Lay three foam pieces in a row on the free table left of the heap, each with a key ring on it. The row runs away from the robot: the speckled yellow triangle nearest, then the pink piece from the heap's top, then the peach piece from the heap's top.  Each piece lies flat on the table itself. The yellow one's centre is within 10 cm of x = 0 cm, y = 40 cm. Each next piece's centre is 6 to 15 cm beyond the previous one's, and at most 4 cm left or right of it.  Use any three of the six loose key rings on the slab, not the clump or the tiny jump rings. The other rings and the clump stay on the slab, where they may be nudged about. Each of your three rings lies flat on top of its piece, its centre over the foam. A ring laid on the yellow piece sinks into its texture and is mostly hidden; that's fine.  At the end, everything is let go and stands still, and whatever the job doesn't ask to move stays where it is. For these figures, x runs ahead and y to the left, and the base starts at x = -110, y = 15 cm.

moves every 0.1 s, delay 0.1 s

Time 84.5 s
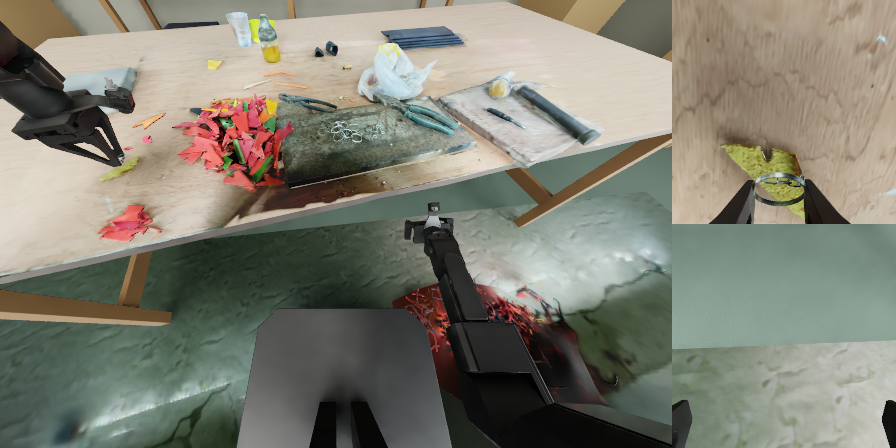C559 R580643338510554583599483499099e583605222 L396564324500600501531501405024e376496257

L495508498
L496506499
L497505499
L497505499
L498505498
L498505499
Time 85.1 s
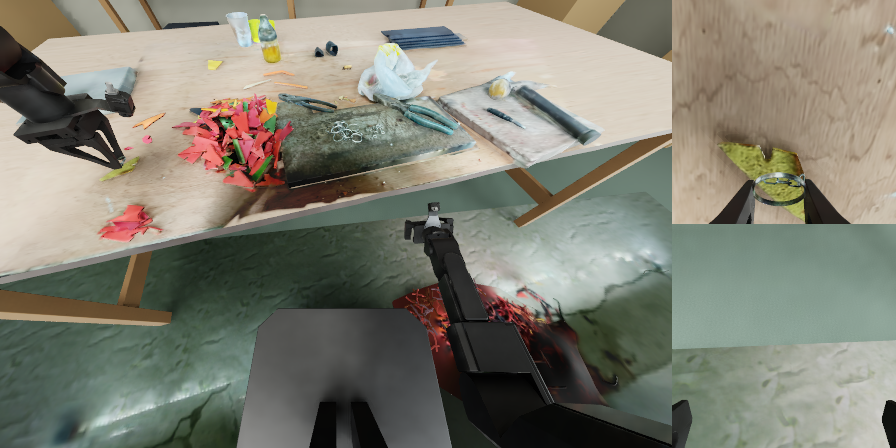C559 R580643338510554583599483499099e583605222 L395565324500600500532500405024e376496257

L498504499
L498502500
hold
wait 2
L499504500
L498507500
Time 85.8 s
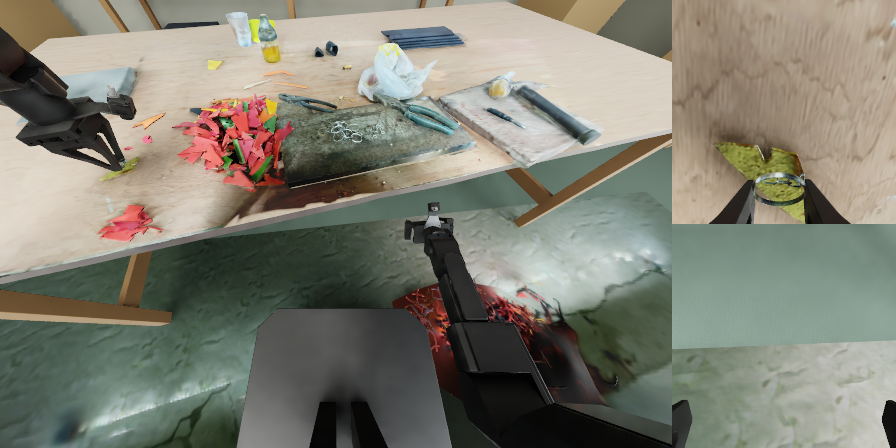C559 R580643338510554583599483499099e583605222 L394566324500600500532500405024e376497257

L498507499
L499504499
L500501500500500500518
L500500500500500500518
L500501500500500500512
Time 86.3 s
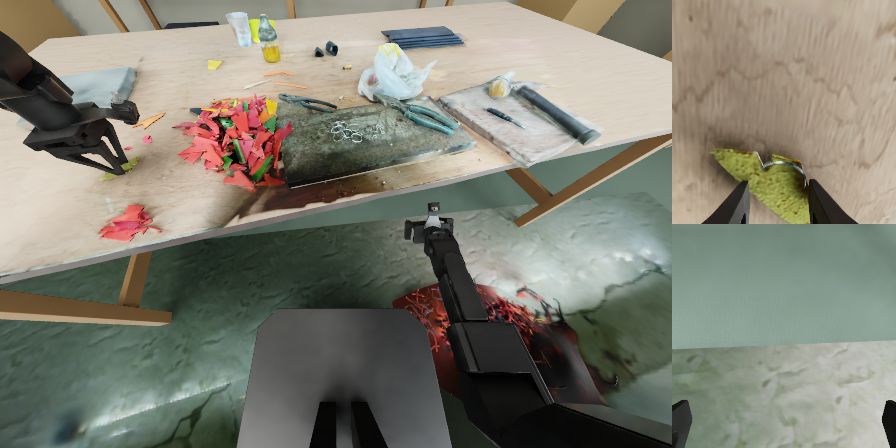C559 R580643338510554583599483499099e583605222 L394568324500600500532500405040e376497257

hold
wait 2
L500494500
L500488500
L519476504501505499500
L536465508502510500500
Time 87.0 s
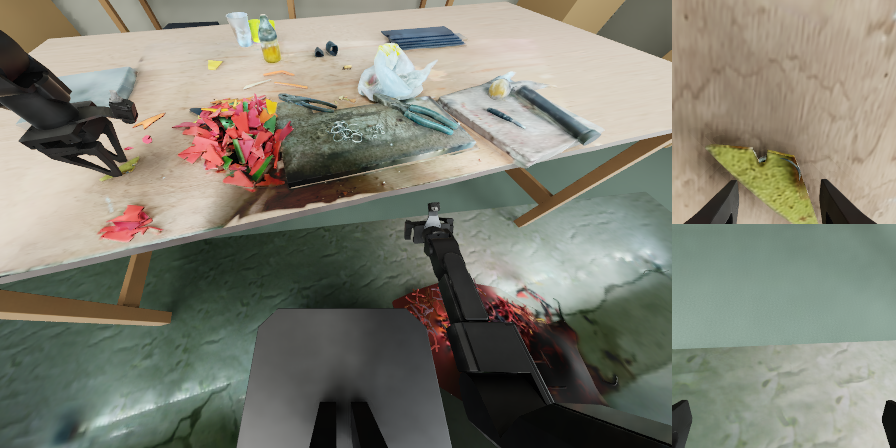C559 R580643338510554583599483499099e583605222 L395564323501600499532499405041e377496258

L551462510502515501500
L559464510500518501500
L551473508500515501500
L542481507501512502500
L539486503500511501500
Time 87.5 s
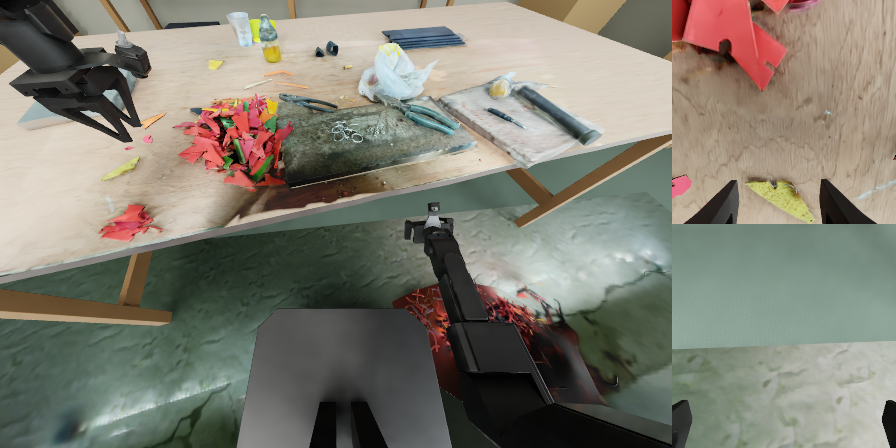C559 R580643338510554583599483499099e583605222 L414551328501600501514501401041e382489264

L528489502500509501500
L531491503500509501500e517483515
L536493504500509500500e519483518
L543493505500512502500
L530496502500509502500
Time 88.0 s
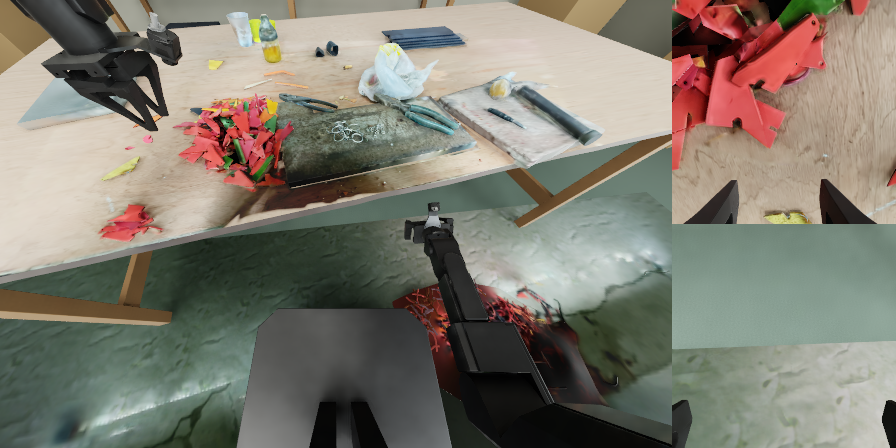C559 R580643338510554583599483499099e583605222 L428547330501600500502500400041e388483271

L529498501500508501500
L535499503500508500500
L545499504500511501500
L534501501499510502500
L531501500499509501500
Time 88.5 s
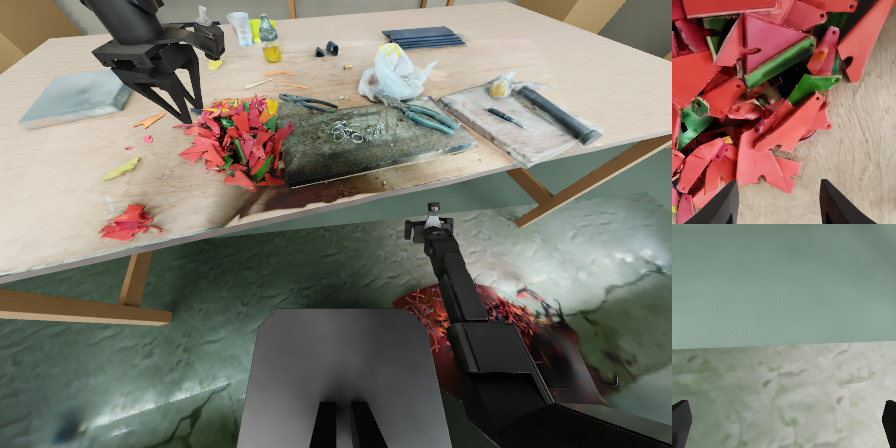C559 R580643338510554583599483499099e583605222 L444546333500600501489501401041e397480280

L534501502500508500500
L543501504500511501500
L531501503500508501500e524492517
L530501503500507501500e524492515
L530499506500507502500
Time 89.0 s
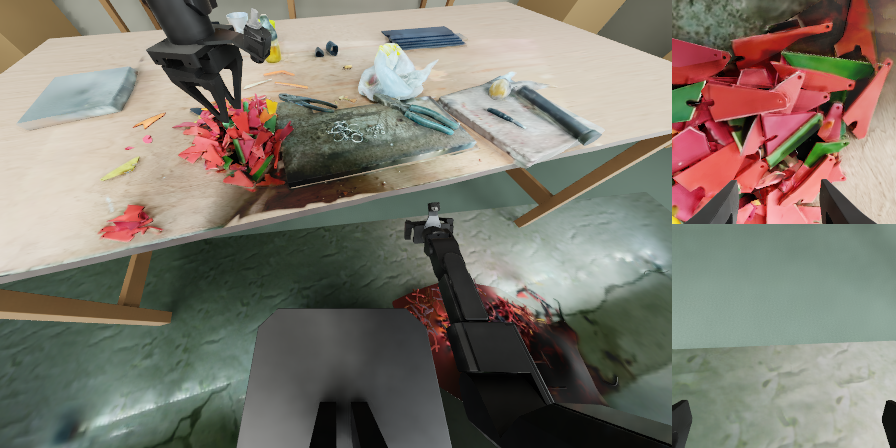C559 R580643338510554583599483498099e583605222 L458546334502600500477501403041e406478288

L539500507500510502500
L529501504500507501500
L528502504500506500500
L531500506500507500500
L542500507500510501500
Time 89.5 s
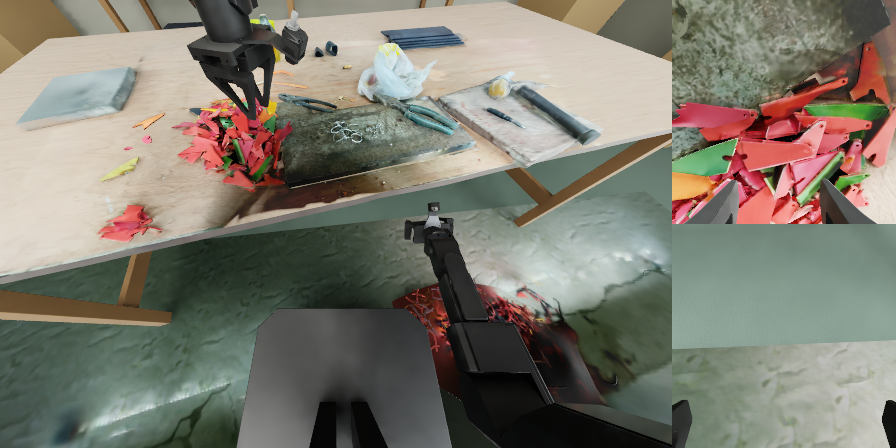C559 R579643339510554583599483499099e583605222 L471546337500600500467500406041e416477294

L532500503500507501500
L529501504500506500500
L531502505500507500500
L542503507500509500500
L532502503500507500500
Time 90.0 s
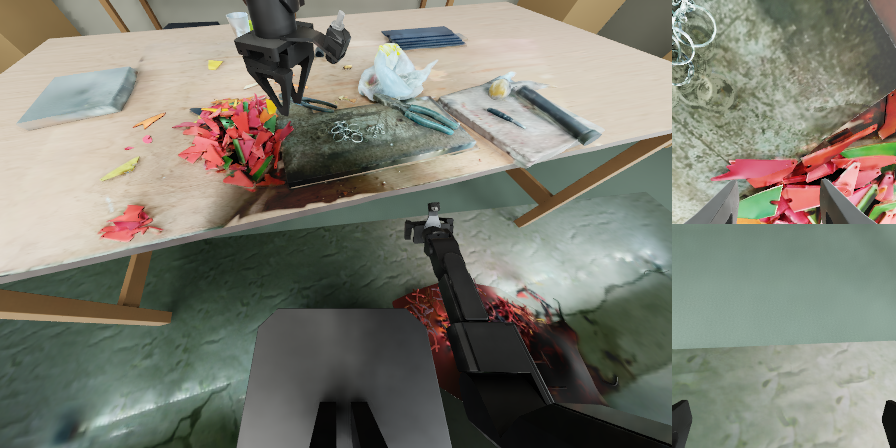C559 R580643338510554583599483499099e583605222 L485546339500600500456500410041e428477300

L528505505501504500500e528499508
L530508506501504500500e530502509
L537510505500505502500
L528510501499504502500
L520511502
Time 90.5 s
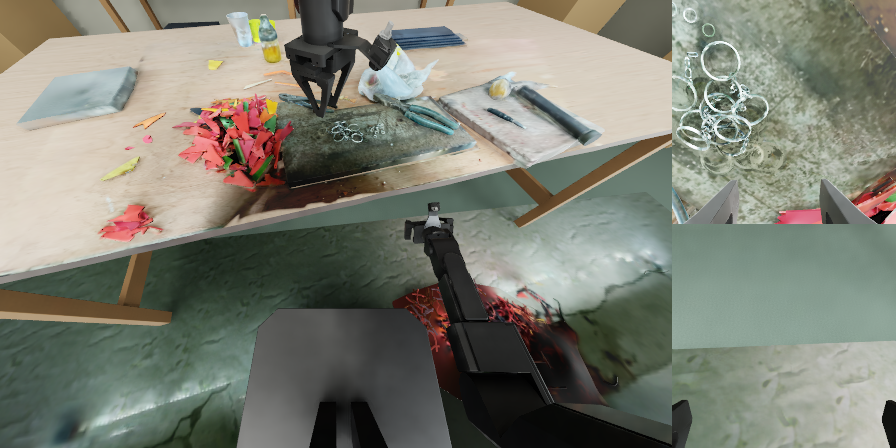C559 R580643338510554583599483499099e583605222 L501550341500600500449500414041e442479305

L517509503
L519511502
L519510499
L515507500
L512505500
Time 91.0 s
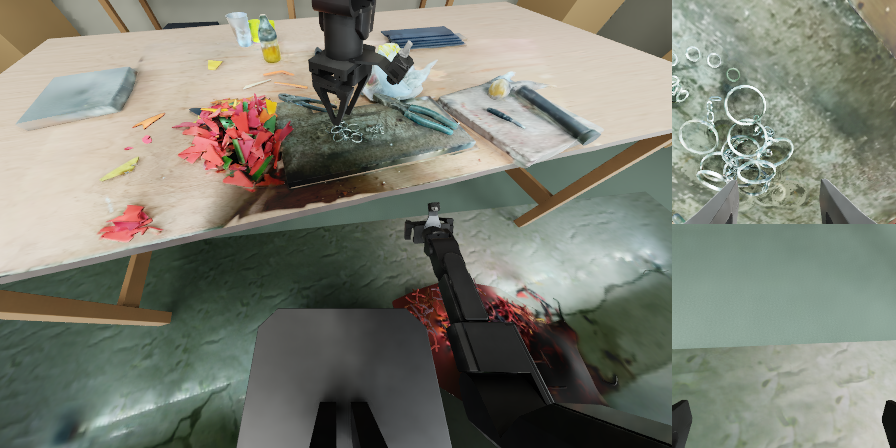C559 R580643338510554583599483499099e583605222 L506553342500600500449500414041e448482307

L512505500
L513505499
L513505499
L512505499
L509503499
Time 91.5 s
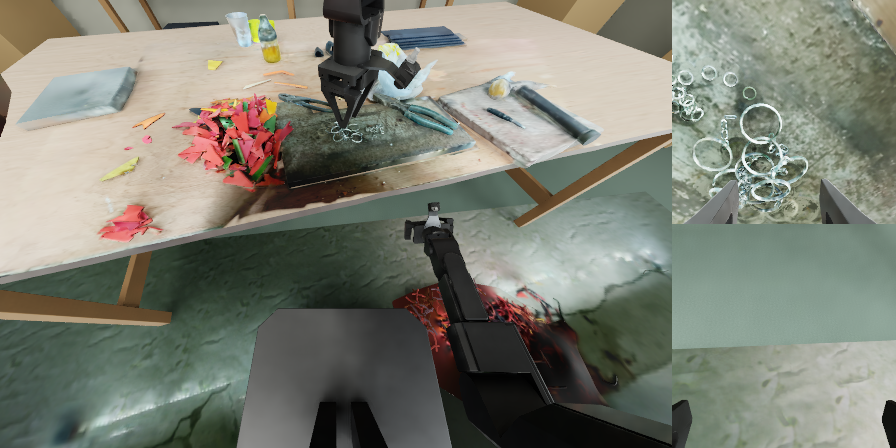C559 R580643338510554583599483499099e583605222 L509555343500600500449500414041e451483308

L507502498
L506501498
L506501498
L506501498
L506501497
L505501498
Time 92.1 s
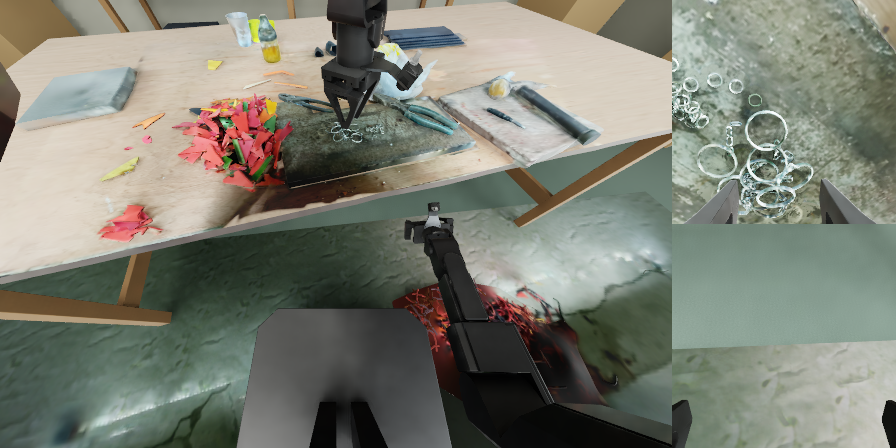C559 R580643338510554583599483499099e583605222 L511556343500600500449500414041e452484309

L502500499
hold
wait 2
L503508501
L505513503
L505514502
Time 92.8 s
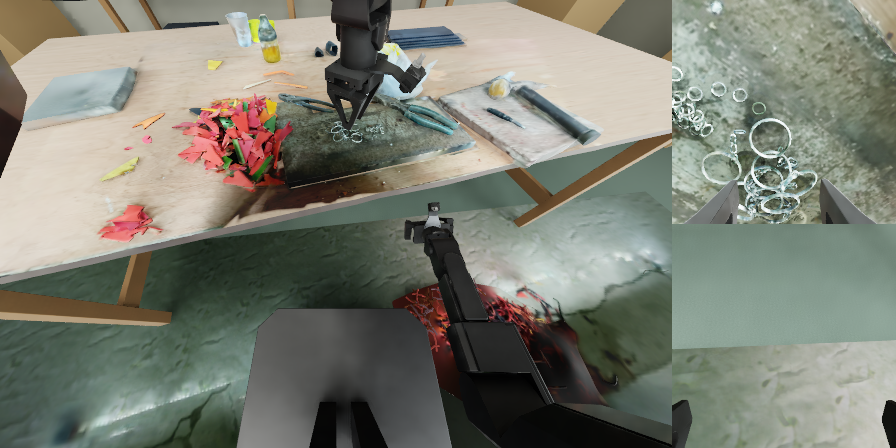C559 R580643338510554583599483499099e583605222 L512558343499600500448500415041e453485309

L503512501
L500509502
L500509501
L499509500
L499508501
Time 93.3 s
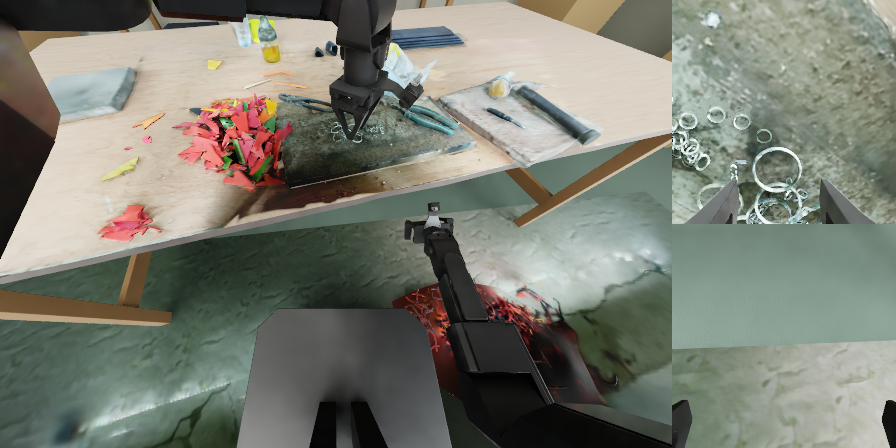C559 R580643338510554583599483499099e583605222 L513562343499600500448500415041e454489310

L499508500
L499508500
L499506500
L498503500
L498503499
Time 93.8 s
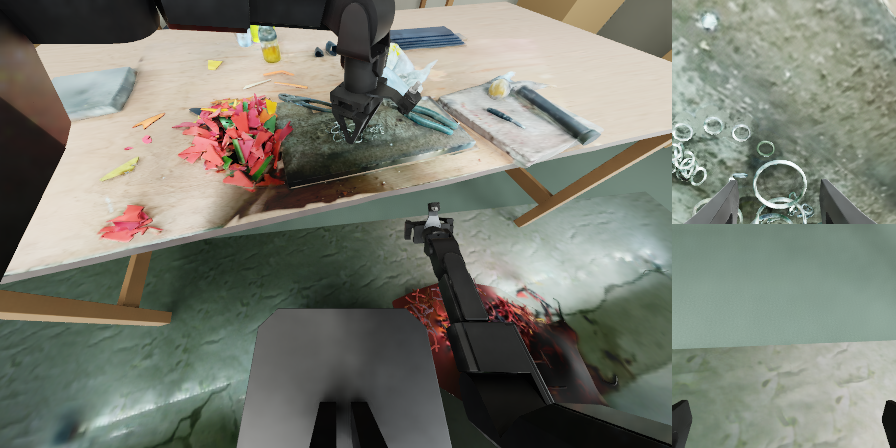C559 R580643338510554583599483499099e583605222 L513564344500600501448500415041e454491311

L498503499
L498503499
L498503499
L498503499
L499503499
L499503500
L499503500
L499503500
L499503499
L499503499
L499502500
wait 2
L500501499500500500495
L500501499500500500495
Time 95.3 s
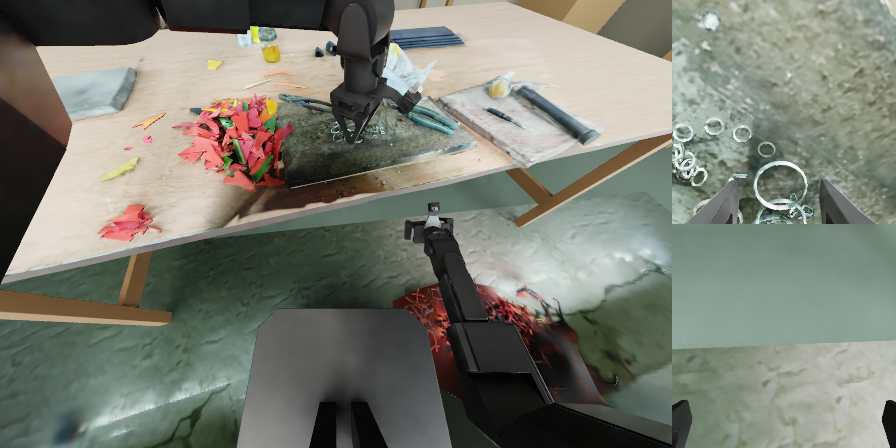C559 R580643338510554583599483499099e583605222 L513565344500600500449500414039e454491311

L499501500500500500492
L499501500500501500492
L499501499500500500492
L498501499500500500492
L498501499500500501492
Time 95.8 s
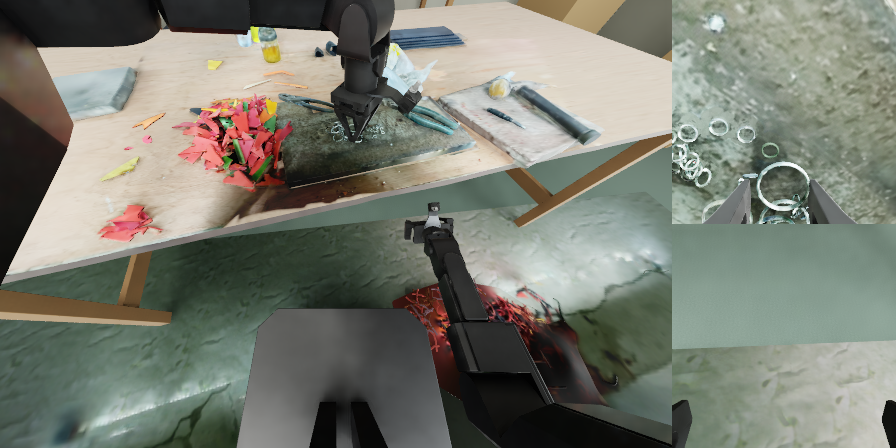C559 R580643338510554583599483499099e583605222 L514565344501600501449501414026e454491311

L498501499500500501492
L499501499500500501492
L499501499500500501495
L499501499500500501495
L500496498500500501506
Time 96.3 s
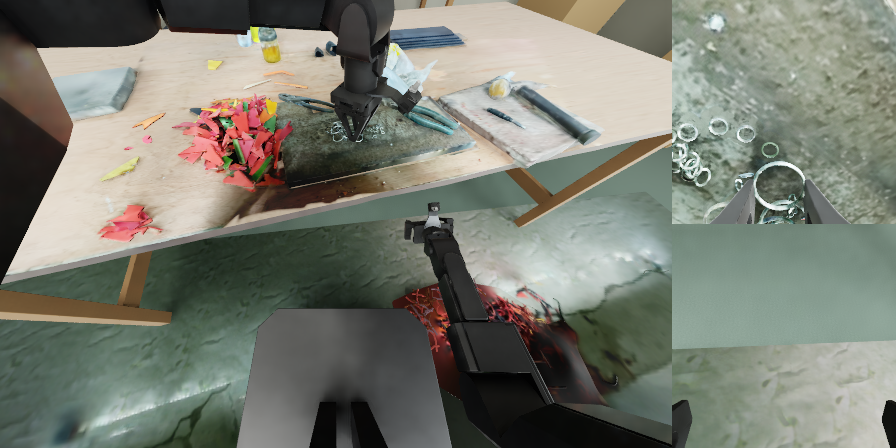C559 R580643338510554583599483499099e583605222 L514565344501600501449501414024e454491311

L501491497
L501475498
L501460500
L502462506505501500500
L504474508505500499500
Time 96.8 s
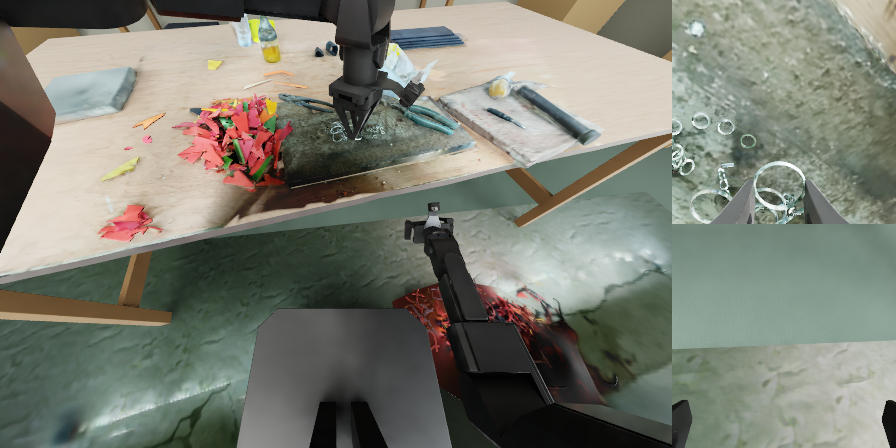C559 R580643338510554583599483499099e583605222 L513559342500600497449497414024e454488310

L504488504
L504491504
L504491504
L504491504
L504492504
L503493502
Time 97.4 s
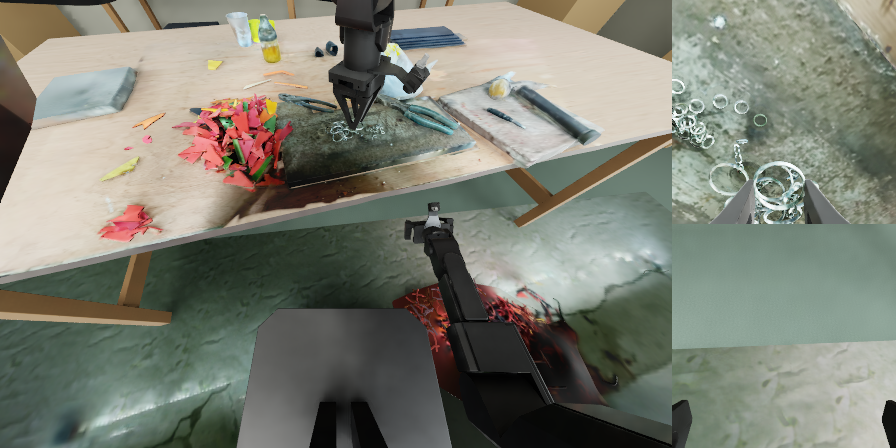C559 R580643338510554583599483499099e583605222 L513557343500600499449499414024e455485309

L502494502
L501495502
L501498501
hold
hold
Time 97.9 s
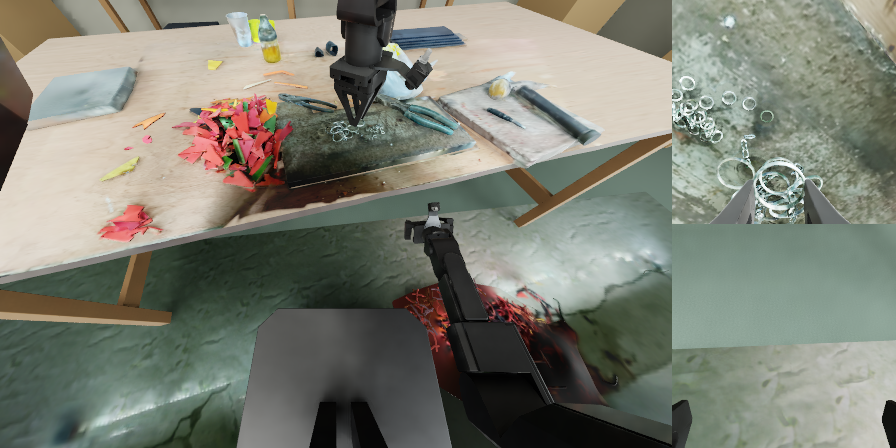C559 R580643338510554583599483499099e583605222 L513555343500600500449500414024e453483308

L486495500500497500500
L472490500500494500500
L460487501500492500500
L454491501500491501500
L457494498499492501500
L460494495499493501500
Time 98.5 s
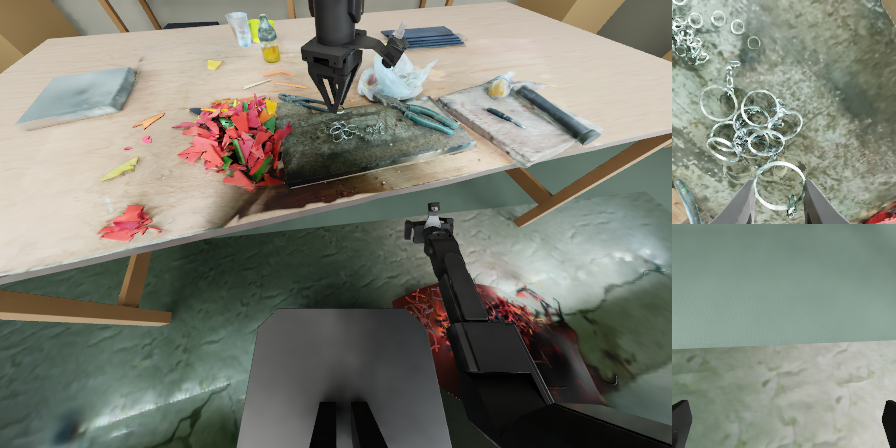C559 R580643338510554583599483499099e583605222 L500549344501600501460501408024e443479305

L458495497499492501500
L457497497499492500500
L457499497499492500500
L457500496499492501500
L458501496499492501500
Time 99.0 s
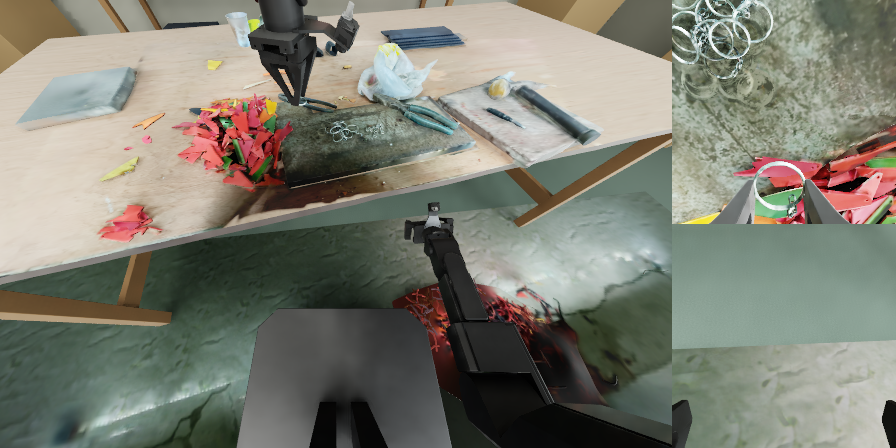C559 R580643338510554583599483499099e583605222 L481546345500600501473501404024e428476299

L459502497499492500500
L459503497499492500500e467507487
L457504497499491500500
L461504495498492498500
L461505495498492499500
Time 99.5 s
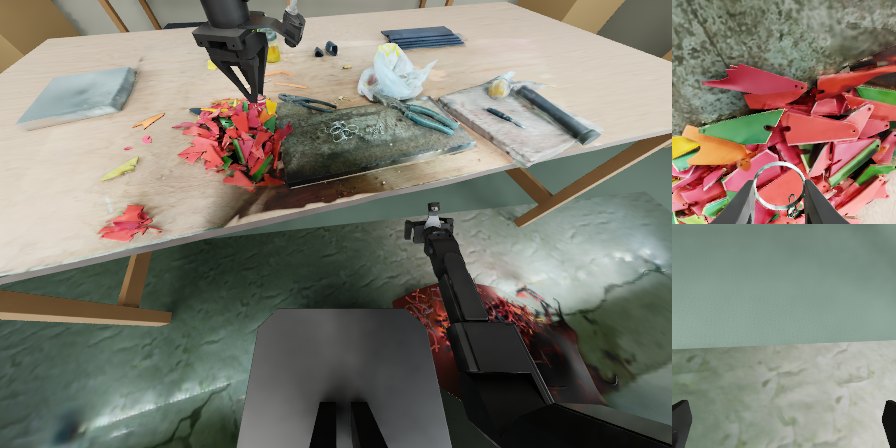C559 R580643338510554583599483499099e583605222 L464545345499600502485502401024e417476294

L460504496499492500500
L458503496499491500500
L458503497499491500500
L458503498499491500500
L458503499499491499500
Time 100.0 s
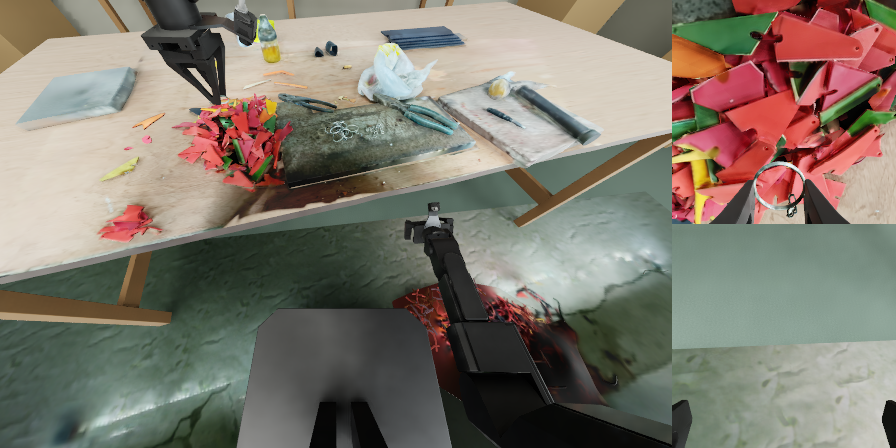C559 R580643338510554583599483499099e583605222 L447546345499600501497501400024e406478288

L456502500500490499500
L455502500500489499500
L456502499500490500500
L456503499500490500500
L455505499500489500500
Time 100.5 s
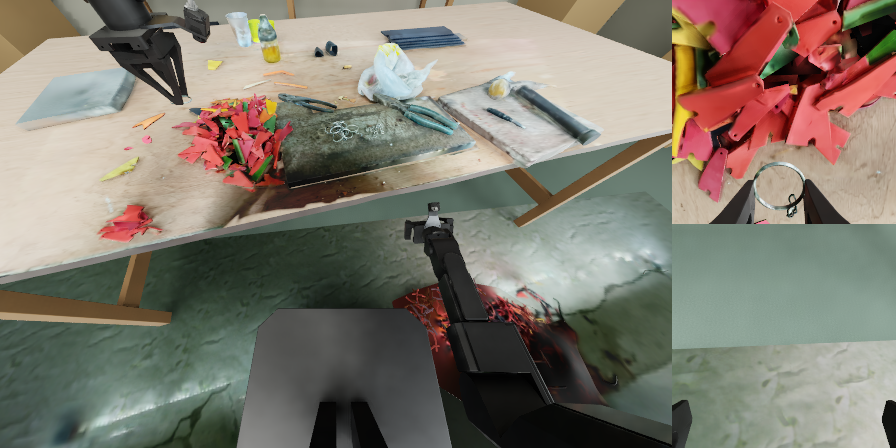C559 R580643338510554583599483499099e583605222 L428546345500600501512501401024e398481282

L455506499499489500500e483513489
L456511499499492500500
L460518499499494498500
L460522498499494499500
L462523498499495499500
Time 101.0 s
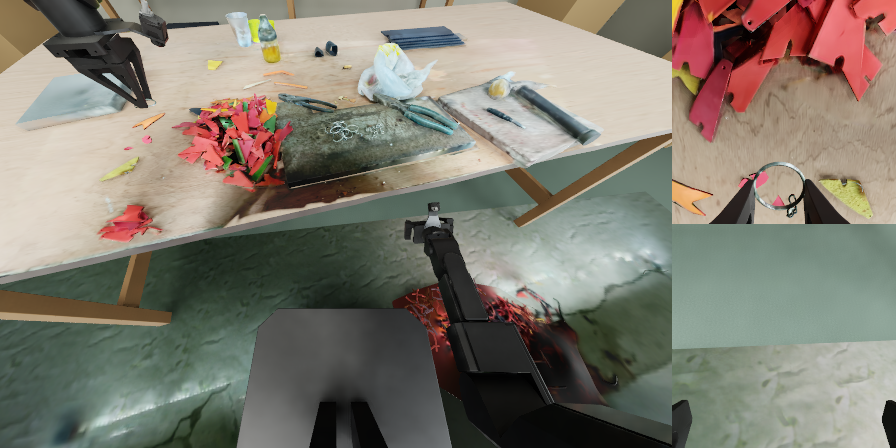C559 R580643338510554583599483499099e583605222 L409549346498600501521501402024e393486278

L464525498499497498500
L467526498499497499500
L476520497499496499500
L482517497500497498500
L485518497
